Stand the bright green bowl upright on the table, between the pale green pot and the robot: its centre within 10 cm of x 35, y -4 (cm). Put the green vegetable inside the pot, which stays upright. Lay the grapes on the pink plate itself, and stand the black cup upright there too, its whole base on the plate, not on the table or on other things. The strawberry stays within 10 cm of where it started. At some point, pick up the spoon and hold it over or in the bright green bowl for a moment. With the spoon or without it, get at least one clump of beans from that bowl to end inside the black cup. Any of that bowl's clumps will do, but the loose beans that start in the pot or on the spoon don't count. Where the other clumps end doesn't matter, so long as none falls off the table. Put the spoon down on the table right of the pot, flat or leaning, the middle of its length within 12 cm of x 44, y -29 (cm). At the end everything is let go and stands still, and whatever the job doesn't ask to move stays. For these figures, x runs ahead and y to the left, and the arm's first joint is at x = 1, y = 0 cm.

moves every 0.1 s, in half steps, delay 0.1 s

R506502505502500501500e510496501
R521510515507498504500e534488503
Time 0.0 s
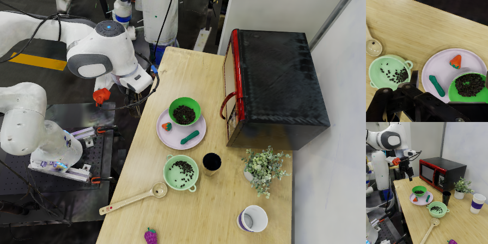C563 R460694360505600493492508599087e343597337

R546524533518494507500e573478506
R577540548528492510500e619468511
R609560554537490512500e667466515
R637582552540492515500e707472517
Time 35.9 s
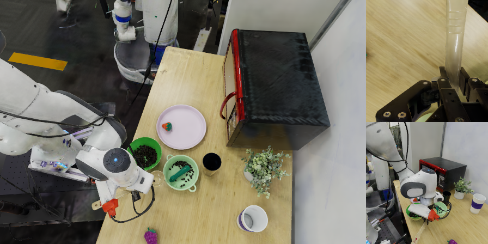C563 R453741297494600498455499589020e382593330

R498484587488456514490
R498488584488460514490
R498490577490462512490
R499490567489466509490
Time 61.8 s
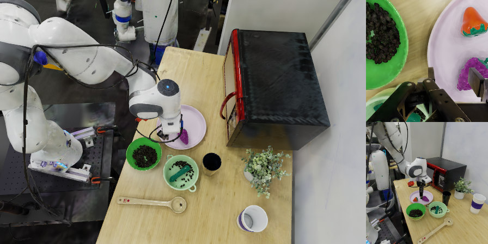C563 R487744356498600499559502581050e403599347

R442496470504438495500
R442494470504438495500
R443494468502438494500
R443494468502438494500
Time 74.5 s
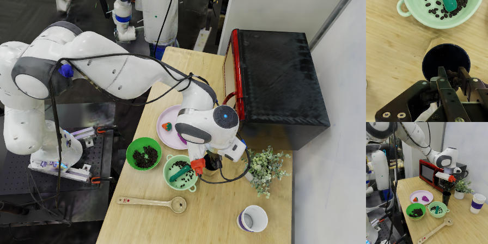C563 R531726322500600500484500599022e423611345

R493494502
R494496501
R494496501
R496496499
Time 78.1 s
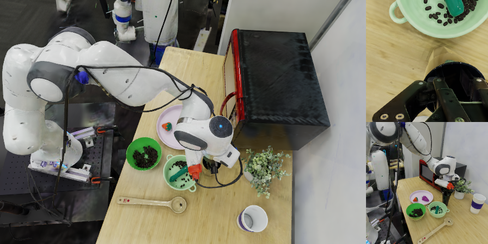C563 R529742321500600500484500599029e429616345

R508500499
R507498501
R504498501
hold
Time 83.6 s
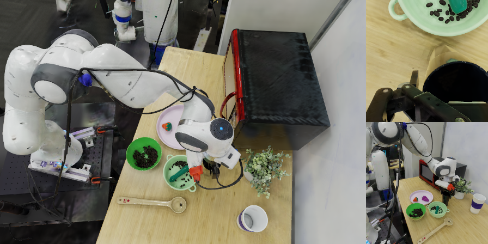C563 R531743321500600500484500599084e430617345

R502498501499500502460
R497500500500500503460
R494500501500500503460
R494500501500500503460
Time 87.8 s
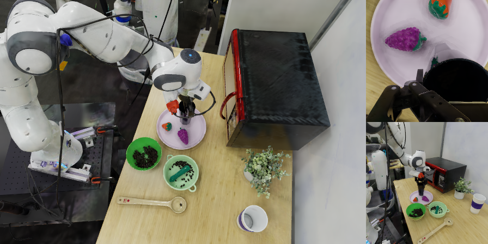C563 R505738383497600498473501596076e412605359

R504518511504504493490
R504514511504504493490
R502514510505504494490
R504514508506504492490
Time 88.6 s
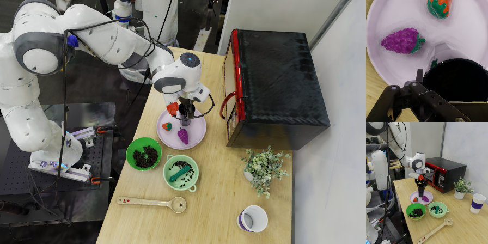C563 R505742383497600498474501596076e413607360

R504504508504502493490
R504504508504502493490
R504504508504502493490
R501502506504502495490
R498502506
R495502503
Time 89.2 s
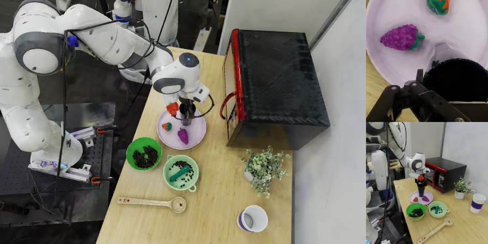C563 R506742384499600499474501597076e413607360

R495502503
R495502503501502498514
R495502503501502498512
R495502503501502498512
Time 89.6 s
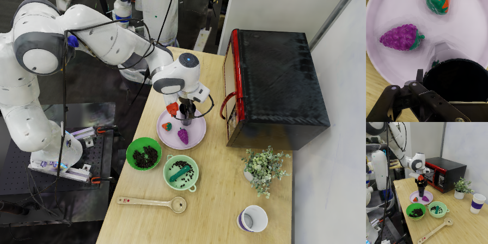C563 R506742384499600499474501597079e413607360

R496500502501502498505
hold
R500494500
R500494500
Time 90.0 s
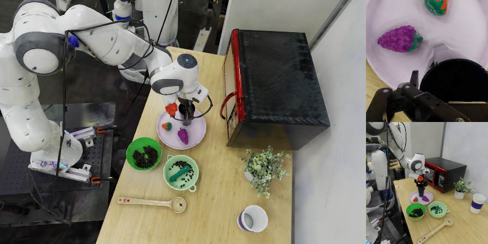C563 R505743384500600500475500597087e413607360

R500494500
R500494500
R500494500
R498494499
R498470499
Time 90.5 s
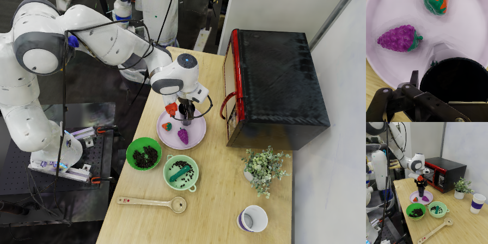C563 R505743385500600500475500597087e413606359

R498446499
R497424497
R491408495
R491402489496498505500
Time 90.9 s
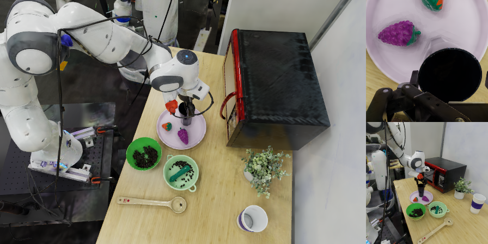C563 R506736386502600502475499597087e410604358

R492402488496498505500
R495432488493498505500
R496462489493498505500
R498488490492498504500
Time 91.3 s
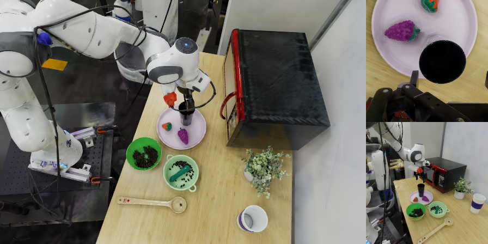C563 R505723386502600503475497597087e404600353

R499502489492498504500
R501504490492498504500
R501504490493498505500
R501504493495500503500
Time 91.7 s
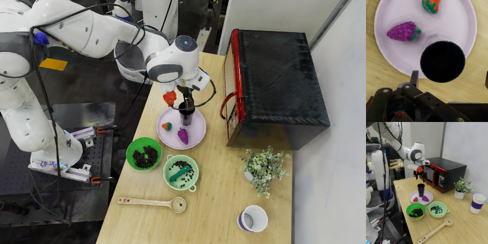C563 R505722385501600502475498597087e403600353

R505502497
R507502501
R507502501
R506502502
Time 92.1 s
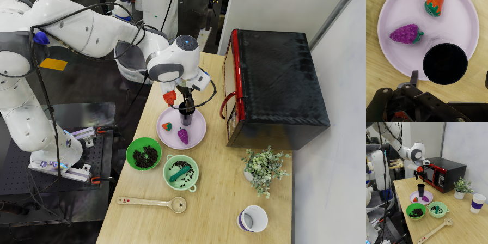C563 R505722384500600501475499597087e403600353

R503502500
hold
hold
hold
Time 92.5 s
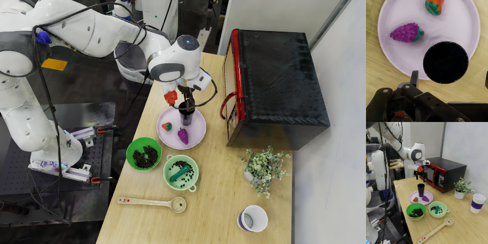C563 R505722384500600500475500597087e404600354

hold
hold
hold
hold
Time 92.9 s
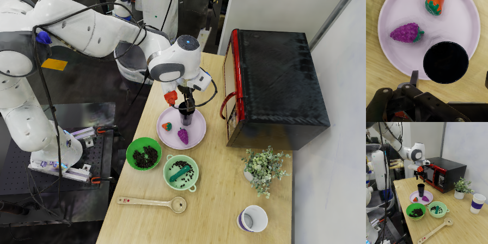C563 R505722384500600500475500597087e404600354

hold
hold
hold
hold
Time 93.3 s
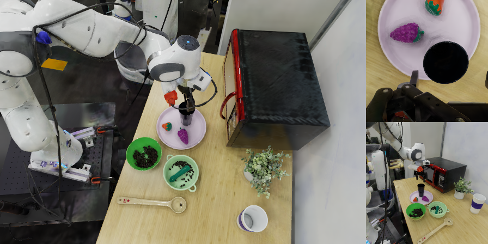C563 R505722384500600500475500597087e404600354

hold
hold
hold
hold
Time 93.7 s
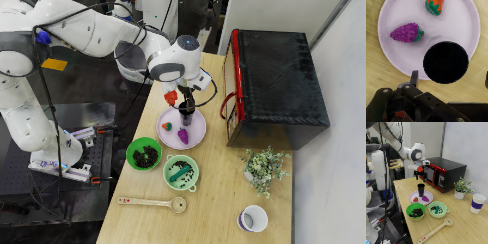C563 R505722384500600500475500597087e404600354

done
